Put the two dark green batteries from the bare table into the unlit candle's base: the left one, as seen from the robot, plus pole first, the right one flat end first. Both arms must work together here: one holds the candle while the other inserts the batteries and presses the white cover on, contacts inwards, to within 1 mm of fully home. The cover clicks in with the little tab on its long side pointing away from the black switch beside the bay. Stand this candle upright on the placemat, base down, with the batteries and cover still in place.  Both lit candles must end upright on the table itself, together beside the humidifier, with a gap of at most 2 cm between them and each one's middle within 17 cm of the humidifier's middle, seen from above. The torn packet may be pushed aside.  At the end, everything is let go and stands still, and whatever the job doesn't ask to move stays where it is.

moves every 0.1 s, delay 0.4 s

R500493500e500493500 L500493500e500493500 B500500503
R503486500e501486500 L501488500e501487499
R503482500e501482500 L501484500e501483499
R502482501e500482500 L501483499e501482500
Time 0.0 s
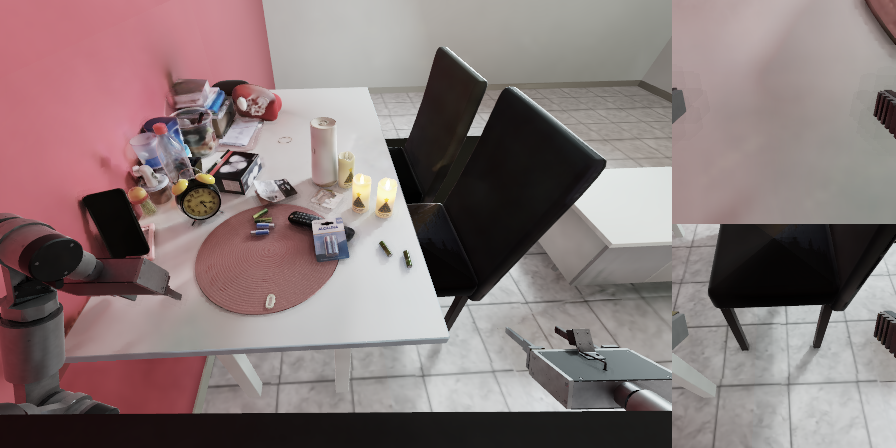C546 R594642313496562578600502503092e613621189 L399641331502595530600498501093e391626273 E500545

R502482501e500482500 L501483499e501482499
R502482500e500481500 L501483500e500482500
R502482500e501481499 L501482500e500482500
R502482500e501482500 L501483500e501482500
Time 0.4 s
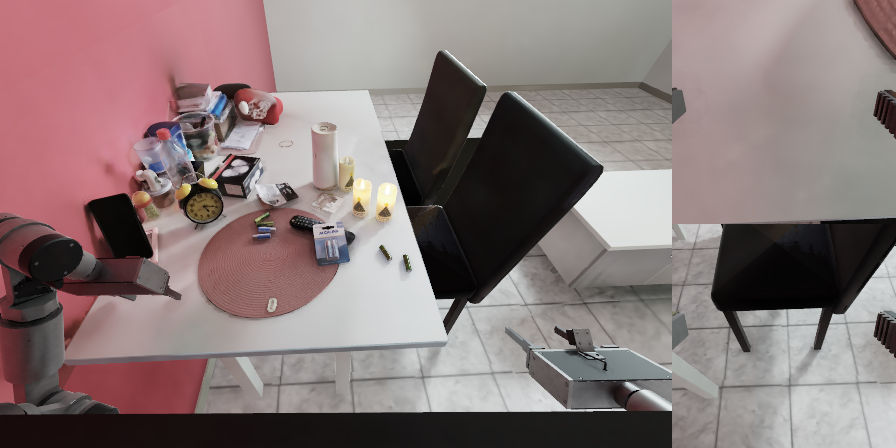C545 R594640312497562578600502502092e611619187 L400639332502595530600498499093e391624274 E500545

R502482500e500482500 L501483500e501482500
R502482500e500482500 L501483500e501482500
R502482500e500481500 L501483499e500482499
R502488500e501488500 L501489499e500488499
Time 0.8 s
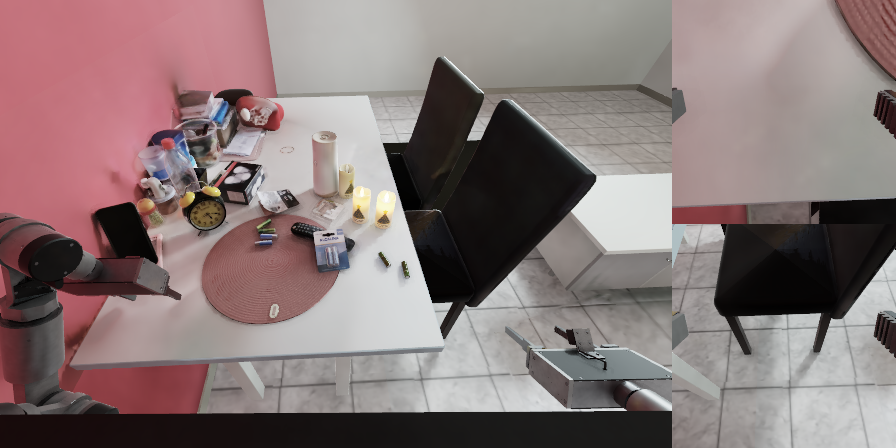C545 R598643313497562578600502503092e616622189 L403642332502595530600498500093e395627274 E500545

R502495501e501495500 L500496500e501495500
R502499501e500498500 Le501499499
R502500500e500498499 Le501499499
Re500498499 Le501499499
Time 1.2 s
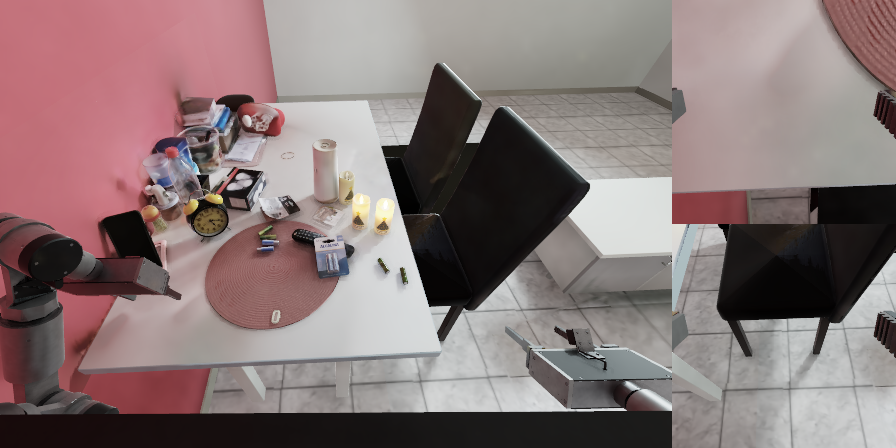C544 R598639317496562578600502503092e616619193 L403638336502595530600498500093e394623278 E500545

R502499500e500498499 Le501499499
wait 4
L514502499503500500460
L527504499506500500460
L543508498508501500468
L553510497511501500481
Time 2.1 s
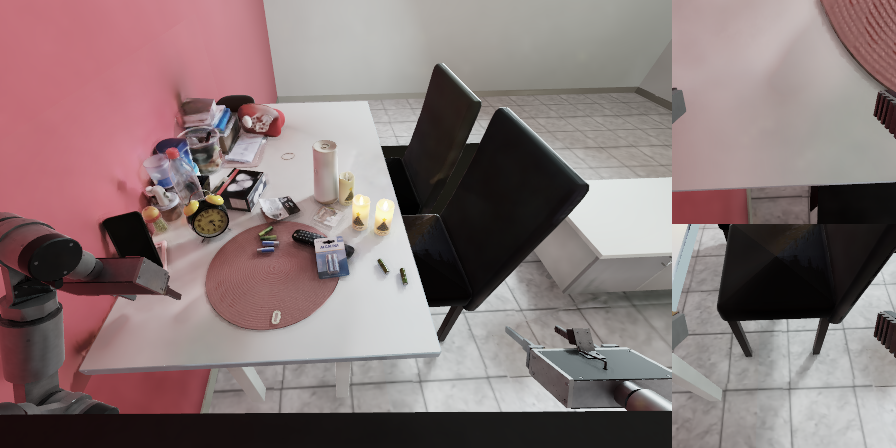C545 R598639318497562578600502503092e616619193 L403638336502595530600498500093e395624277 E500545

L557512497512501500493
L556514496511501501500
L554517496511501501500
L553520497511501500500
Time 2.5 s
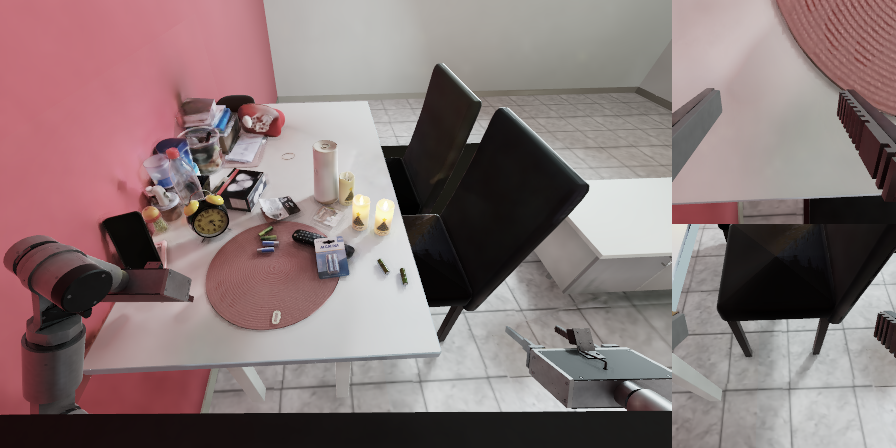C545 R598639318497562578600502503092e616619193 L416641335502592539600498499055e400628272 E500545

L553522496510501500500
L553523496510502500500e524506457
L543518497509501500500e525504459
L533514497506500500500
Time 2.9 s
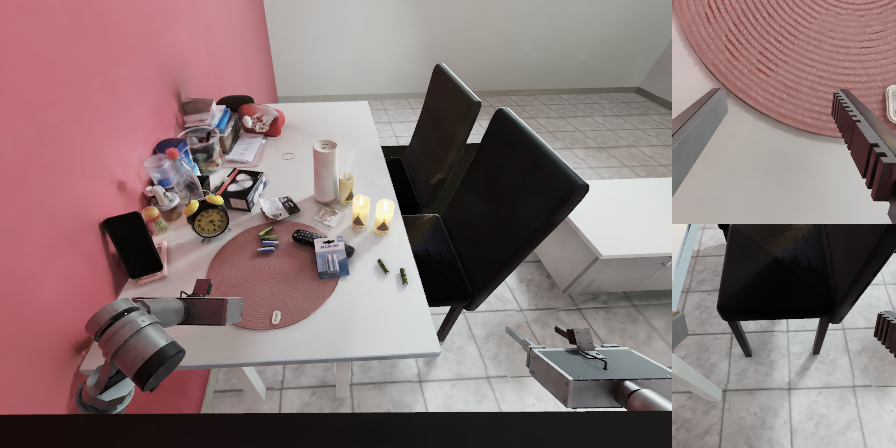C545 R598639318497562578600502503092e616619193 L440647335502583555600499498051e408634258 E500545

L517507499503500500500
L504501499e505499492
Le504499493
hold
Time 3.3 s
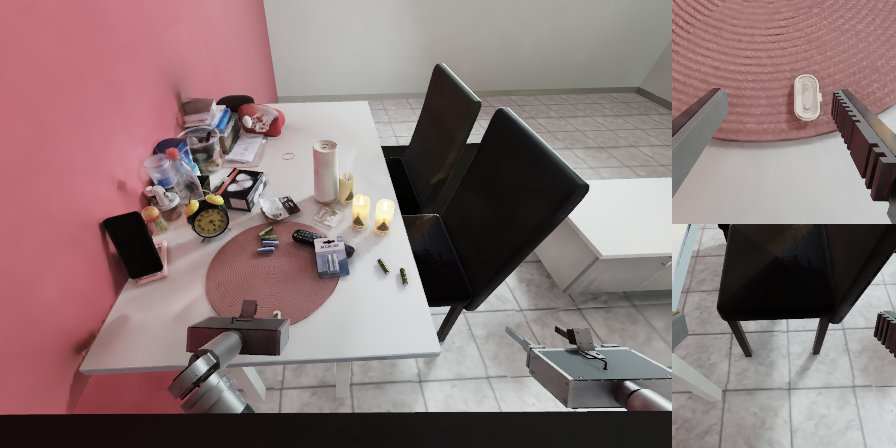C545 R598639318497562578600502503092e616619193 L460656334503575566600499496051e415636244 E500545

hold
hold
L501506506500501501480
L502512512500501501480
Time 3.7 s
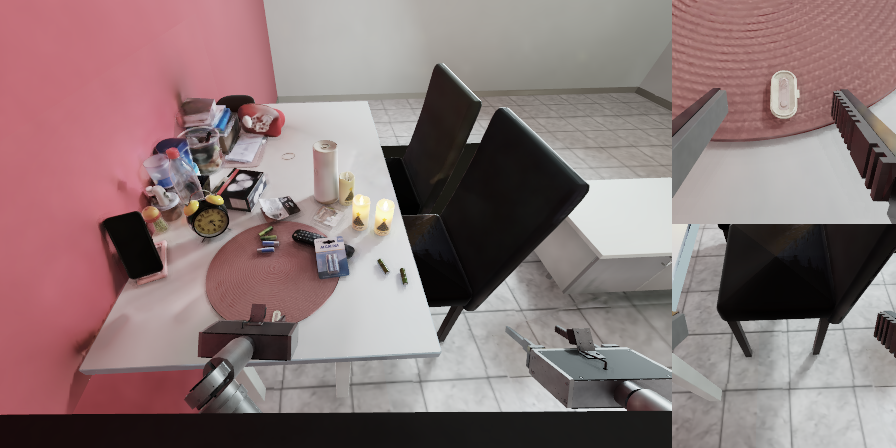C545 R598639318497562578600502503092e616619193 L462657333503574567600500496051e417636241 E500545

L502514513500500500489e508499493
L501514513e511498490
L501508507
L500501502
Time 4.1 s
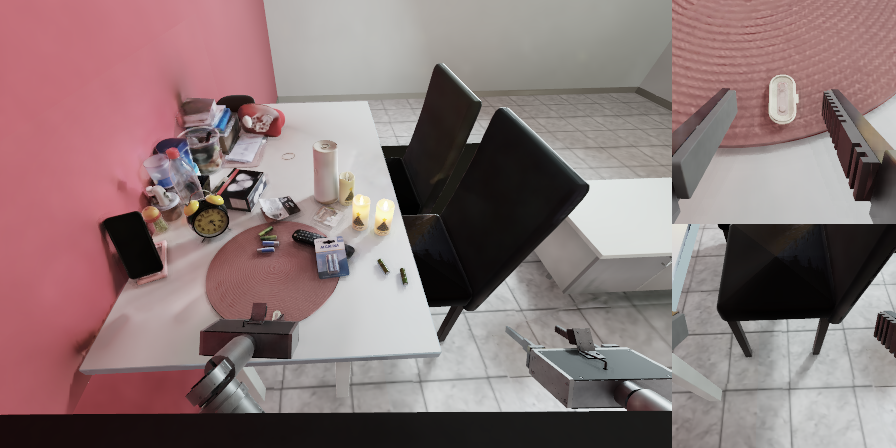C545 R598639318497562578600502503092e616619193 L463659335503574567600500496038e417636241 E500545

hold
hold
L501501500
hold
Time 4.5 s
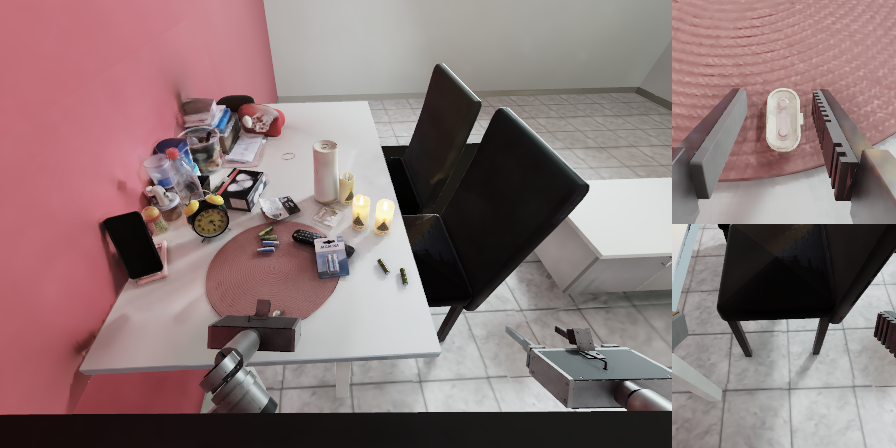C545 R598639317497562578600502503092e616619193 L463663339502574567600500496032e419636240 E500545

L501501500
L501502500e510498489
Le512498487
L501502499
L500502500
hold
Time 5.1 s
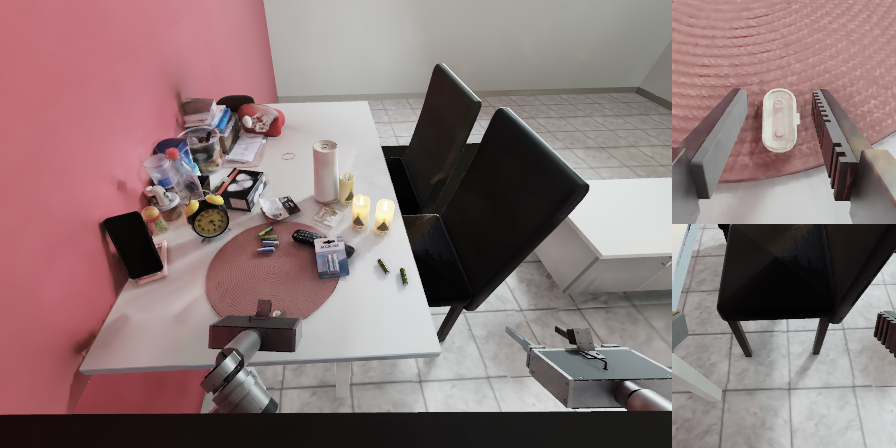C545 R598639317497562578600502503092e616619193 L463663340503574567600500496032e420636239 E500545

L500501500e506498492
L500502500e508498490
L500503500
hold
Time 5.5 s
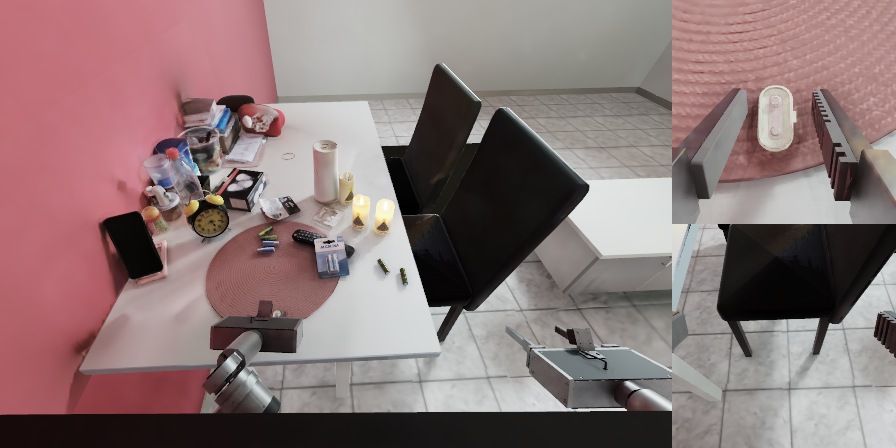C545 R598639317497562578600502503092e616619193 L464664340503574567600500496032e422636237 E500545

L500501500
L500502499
L500500500
L500500500
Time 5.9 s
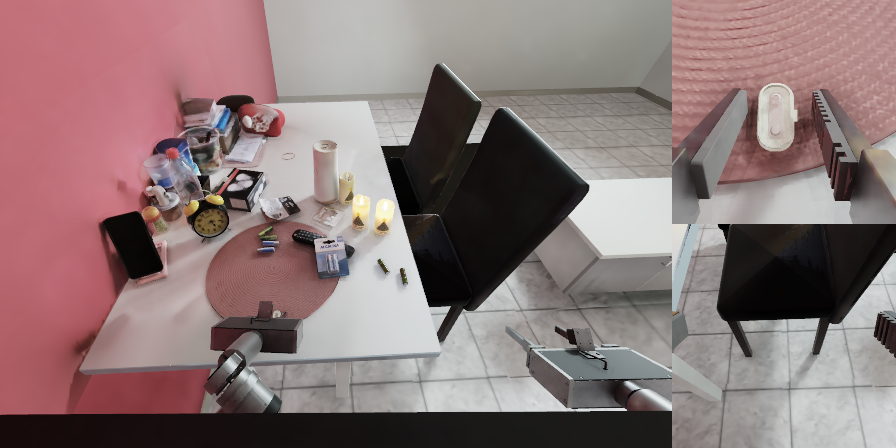C545 R598639317497562578600502503092e616619193 L464665340503574567600500496032e424635234 E500545

hold
L500499499
L500498499
hold
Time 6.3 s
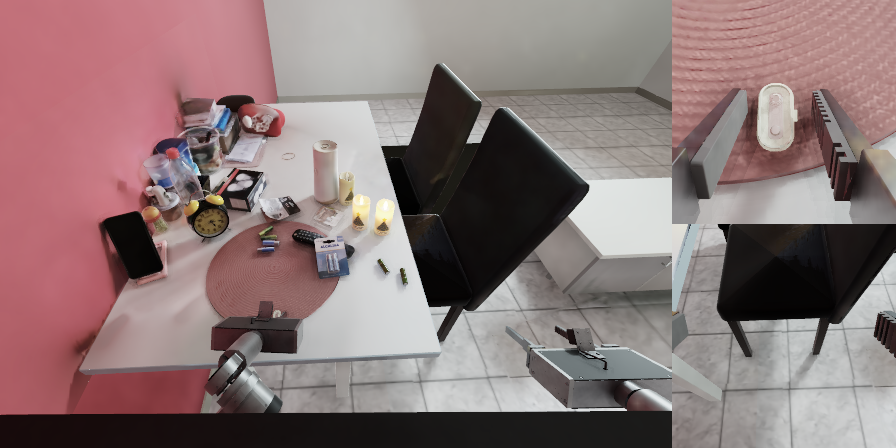C545 R598639317497562578600502503092e616619193 L464665340503574568600500496032e424635234 E500545

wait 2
L500499500500500500479
L500499500500500500479
L500499500500500500488
L500499500500500500495
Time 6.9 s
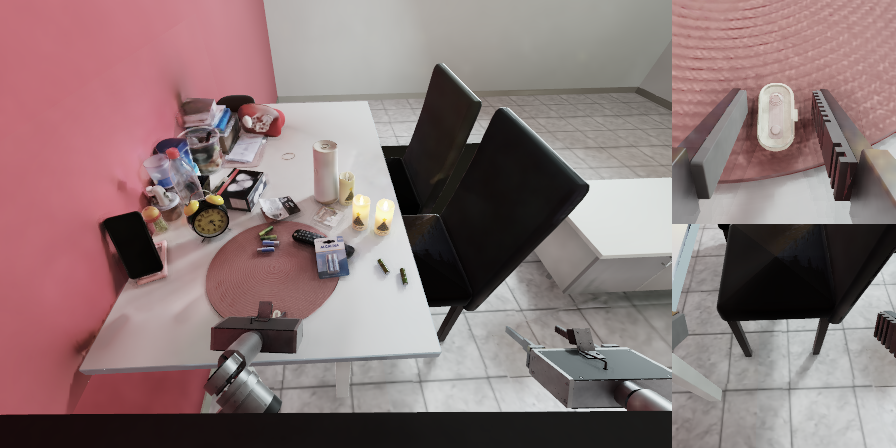C545 R598639317497562578600502503092e616619193 L463665340503574567600500496032e424635234 E500545

L500500500500500500495
L500500500500500500495
L500493500500500500505
L500488500
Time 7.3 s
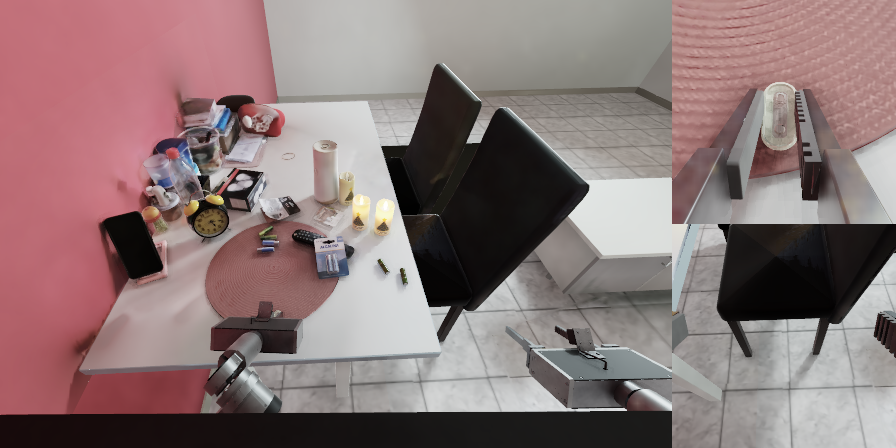C545 R598639317497562578600502503092e616619193 L464665340503574567600500496016e425635234 E500545

L500483500
L500479501
L500486501e511497499
L500495500e507498496
L500500499
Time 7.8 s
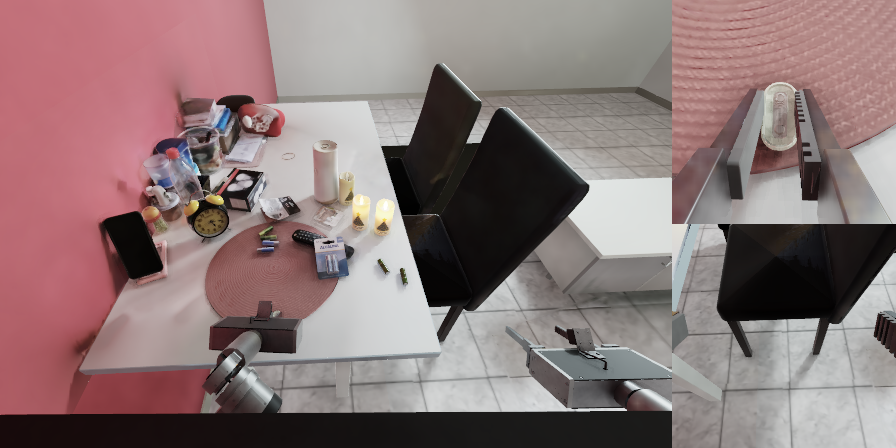C545 R598639317497562578600502503092e616619193 L463664339502575567600500496016e425635234 E500545

hold
hold
L504497504504493492500
L507496506507486483500
